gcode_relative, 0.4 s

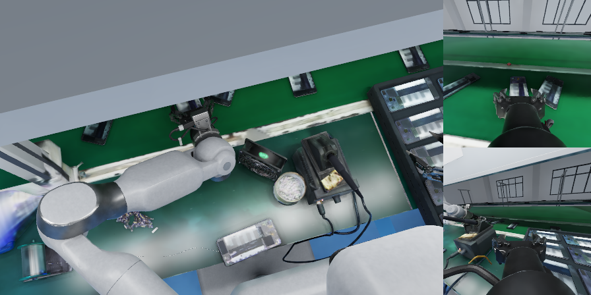R 296 -437 136, 88 39 -26, 39 -92 -5, 88. L 623 115 26, 83 9 -55, 11 -99 0, 88. Camera 135 136 1042, 29 -8 -95, -26 -97 0

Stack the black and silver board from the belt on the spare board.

T2 G91 G1 X3.7 Y0.3 Z-1.8 A0.0 B-0.1 C1.1 S87.8
